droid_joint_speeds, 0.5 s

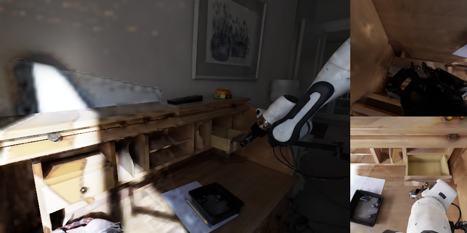R joints -26 10 7 -140 -15 190 -7, 606 -180 197, 61 -16 -77, 1 98 -19, 30. Camera 179 679 539, 75 -63 -21, -65 -76 0

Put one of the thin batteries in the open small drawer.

[-0.37, -0.09, 0.60, -0.04, 0.37, -0.29, 0.46, 0.73]
